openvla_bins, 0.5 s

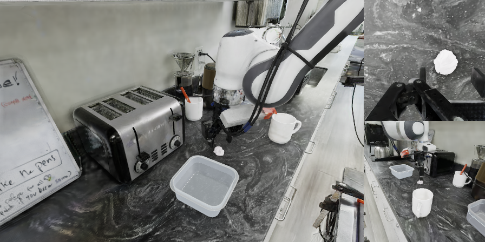R 129 73 651, 0 82 58, -94 19 -28, 64. Camera 447, -3 -86 -52

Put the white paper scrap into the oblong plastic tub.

128 137 132 119 130 125 186
